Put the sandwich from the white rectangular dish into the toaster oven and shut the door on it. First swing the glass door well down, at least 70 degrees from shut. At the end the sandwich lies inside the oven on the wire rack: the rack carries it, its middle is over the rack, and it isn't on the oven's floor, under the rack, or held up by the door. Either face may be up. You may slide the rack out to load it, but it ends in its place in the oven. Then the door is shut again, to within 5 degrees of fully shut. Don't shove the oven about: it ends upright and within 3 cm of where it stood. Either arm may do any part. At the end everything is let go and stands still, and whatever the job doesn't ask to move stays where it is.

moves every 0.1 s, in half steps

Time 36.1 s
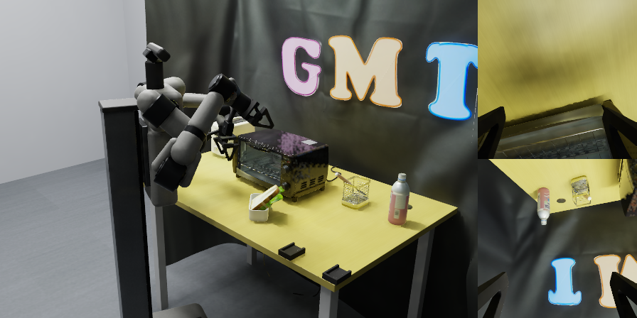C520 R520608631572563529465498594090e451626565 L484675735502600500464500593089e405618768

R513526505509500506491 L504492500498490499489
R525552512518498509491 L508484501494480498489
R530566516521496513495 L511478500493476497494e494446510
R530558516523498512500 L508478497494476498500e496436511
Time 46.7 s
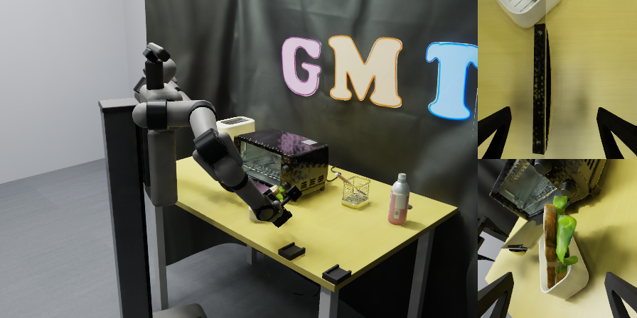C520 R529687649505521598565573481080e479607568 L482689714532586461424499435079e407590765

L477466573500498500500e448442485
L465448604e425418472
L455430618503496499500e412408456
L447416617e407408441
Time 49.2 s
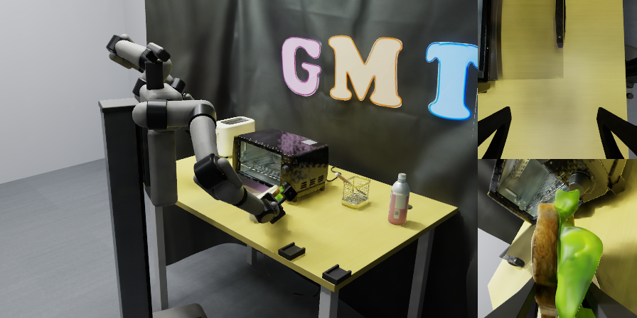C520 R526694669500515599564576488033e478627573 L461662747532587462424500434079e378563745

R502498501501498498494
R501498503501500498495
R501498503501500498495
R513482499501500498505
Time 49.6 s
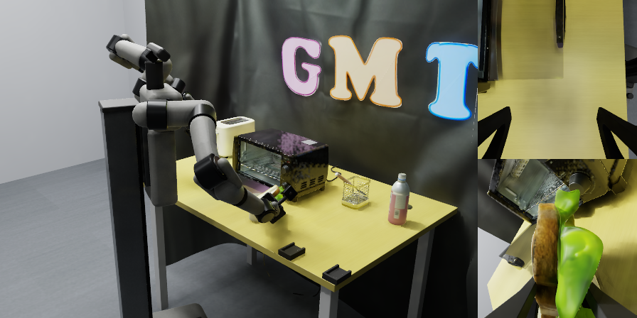C520 R526694669500515599565575488032e478626573 L461662747532587462424500434079e378563745

R524468494
R534450490
R539440488
R528424485
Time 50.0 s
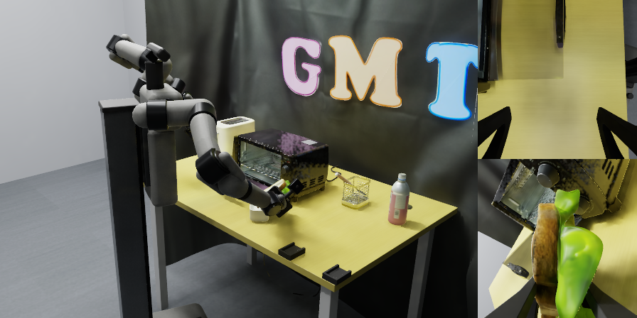C520 R532685668501515599565575488032e480621572 L461662747532587462424500434079e378563745

R512414486
R507416483
R507424481
R504456489
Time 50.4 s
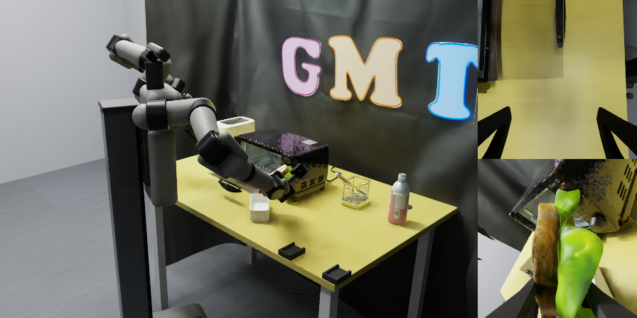C520 R533671665500516599565575488032e481608569 L461662747532587462424500434079e378563745

R502484494
hold
hold
hold
R486502518503504510500
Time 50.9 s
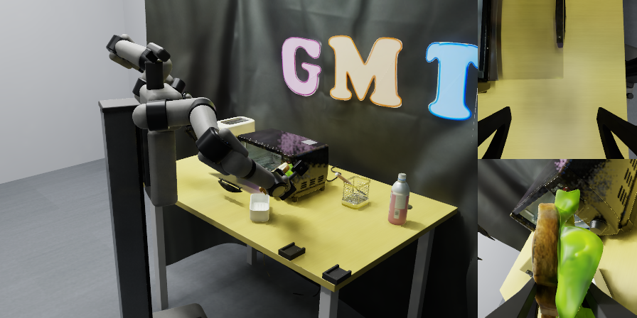C520 R534669665501515599565575488032e481606569 L461662747532587462424500434079e378563745

R473504534502510516500
R459508553502514522500
R451514558504514527500
R462510547504512523500
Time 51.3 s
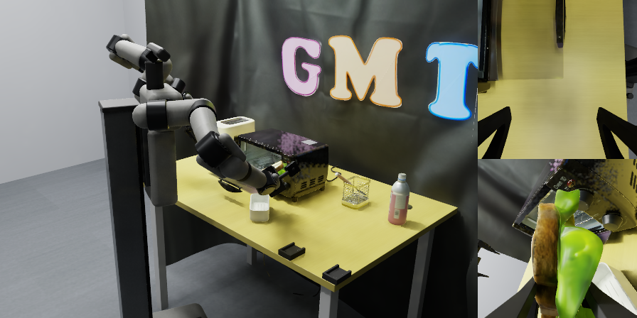C520 R527670674507514599553584484032e480610569 L461662747532587462424500434079e378563745

R464508548502512522500
R461508553501516524500
R460506551504512521500
R458510550504514521500
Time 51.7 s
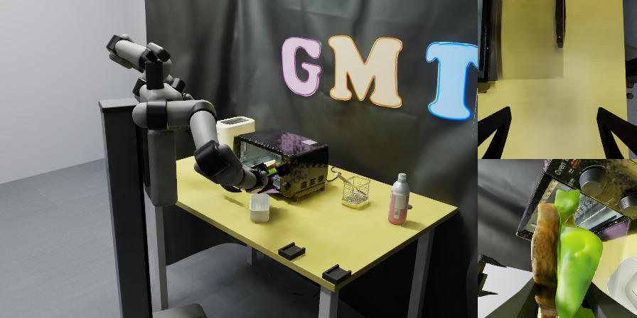C520 R520671684514515598539590481032e479617570 L461662747532587462424500434079e378563745

R463510554503518525500
R459506553504514523500
R465508555503514520500e494550521
R467510560503518520500e493560529
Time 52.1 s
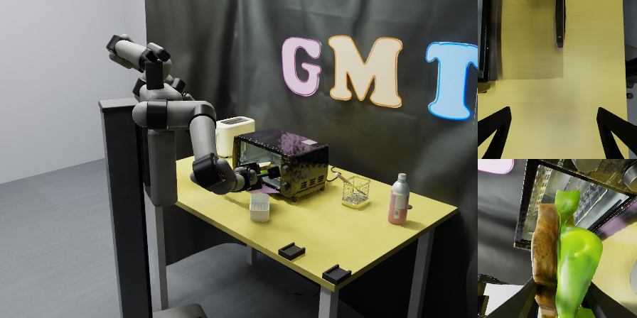C520 R513675694523517596521595478032e476628573 L461662747532587462424500434079e378563745

R471502557503514519500
R479500556502516516500
R473508562501518518500
R467508560503514519500
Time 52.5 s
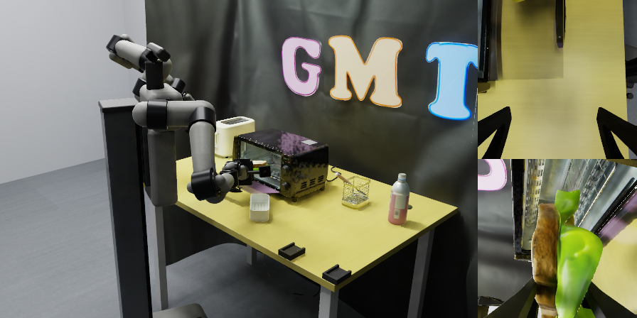C520 R508675706532519593507597478032e474640581 L461662747532587462424500434079e378563745

R476510553500516515500
R483512547499516513500e498542547
R479508547501514513500e503532546
R488504536499510508500
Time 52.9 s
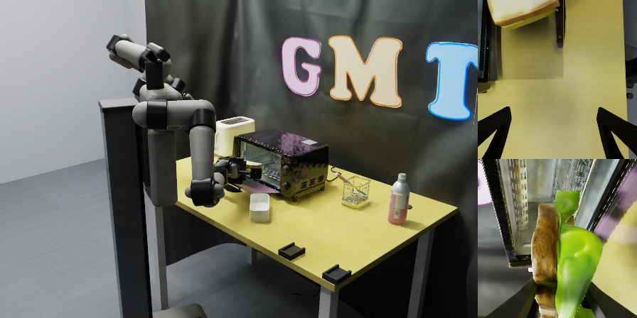C520 R504678714540523589495597477032e472649589 L461662747532587462424500434079e378563745

R501494524501506503500
R492500520500504504500
R493506519499504504500e519500523
R492504520499504504500e525494523
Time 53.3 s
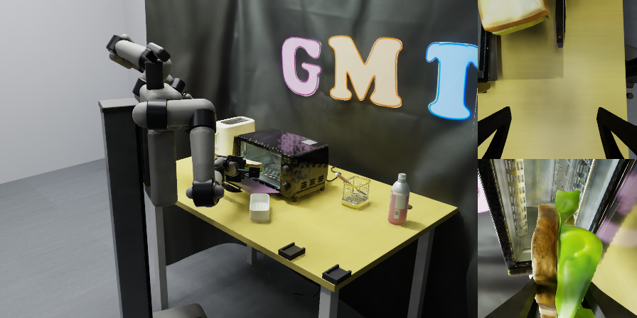C520 R503679717542525587491597477032e472652594 L461662747532587462424500434079e378563745

R498500516499504502500
R502494516
R493500517499504502500
R492504514499504504500e520494521
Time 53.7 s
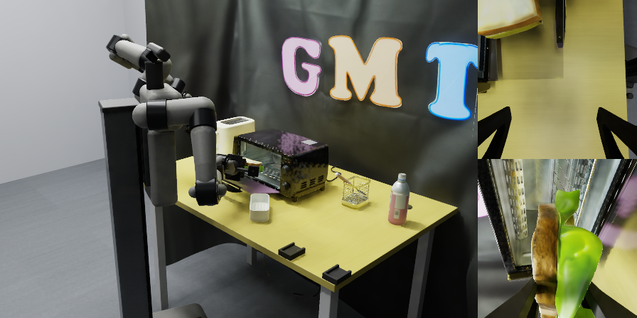C520 R503679720545526585489597477032e474652597 L461662747532587462424500434079e378563745

R493502512e526486515
R500498506
R507492505
R501494503
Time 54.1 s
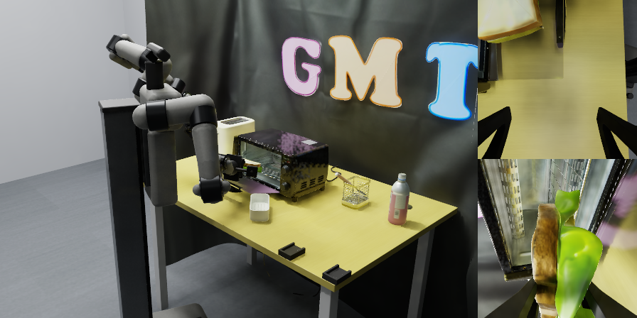C520 R503680721545527585488596476032e477651598 L461662747532587462424500434079e378563745

R501496503
R501496503
R501496503
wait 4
R513502516
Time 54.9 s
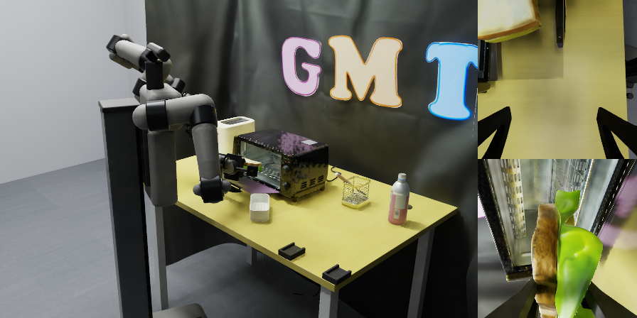C520 R503679722545526585488597477032e477651599 L461662747532587462424500434079e378563745

R529504531499502502500
R543500548500504500500
R551496555e533500558
R536500545500502500500e535490546
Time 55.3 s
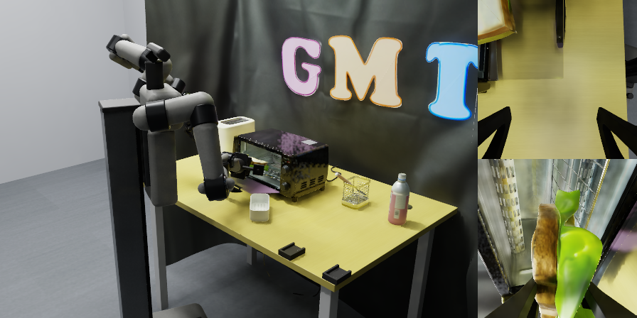C520 R511681730548527584487596477032e480652608 L461662747532587462424500434079e378563745

R539496544
R540500551500502500500
R533502541
R526506526
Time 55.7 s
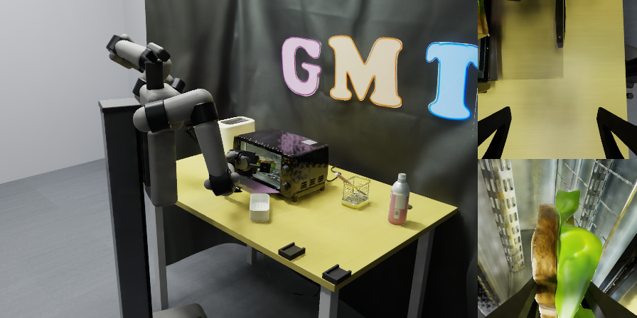C520 R518682738549526583487596477032e484652616 L461662747532587462424500434079e378563745

R512524518e514490523
R511532511497502503517e518486520
R507522509493500501517
R502522512493500508521
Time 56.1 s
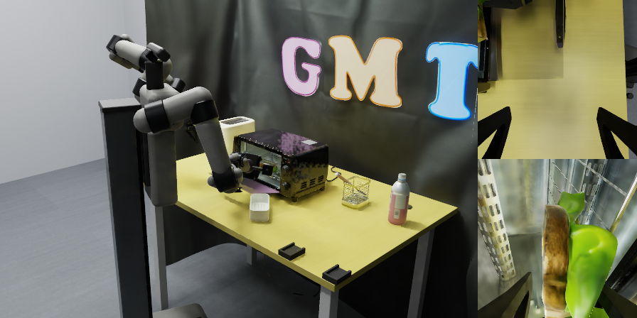C520 R521686740549528582485596476049e486650620 L461662747532587462424500434079e378563745

R501532507492502514511
R494534500491502518508
R493528495493500517500
R466510482496494511500
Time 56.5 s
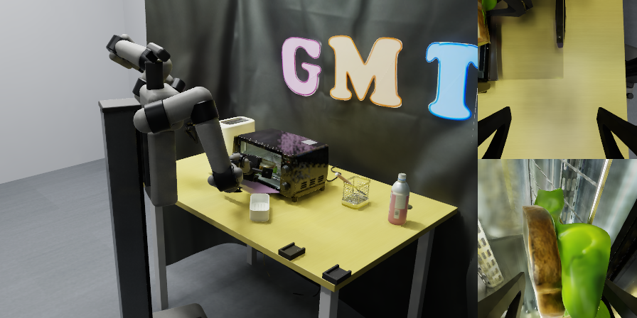C520 R519690741547535581477593472059e487650621 L461662747532587462424500434079e378563745

R445494471498488506500
R450494474497488501500e510482465
R460496477498490495485e511480472
R467480480503490488485
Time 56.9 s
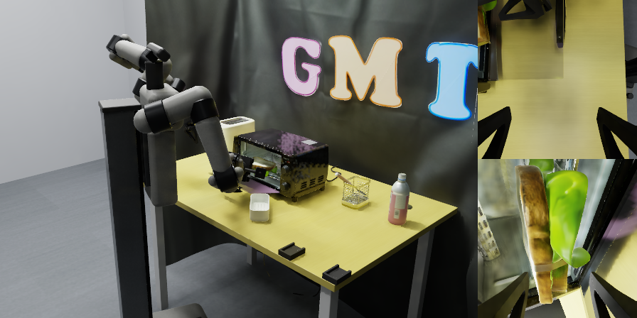C520 R509688737540536584479593471048e487648616 L461662747532587462424500434079e378563745

R475468492509492484474
R487474499509494484483
R514486514506502490491
R528498526505506493500
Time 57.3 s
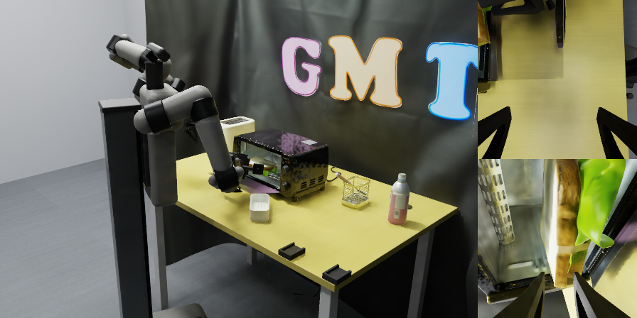C520 R508684738541528587488596475025e488648615 L461662747532587462424500434079e378563745

R542502541503508497500
R549494544503508499500
R529496529
R520498525500502500500
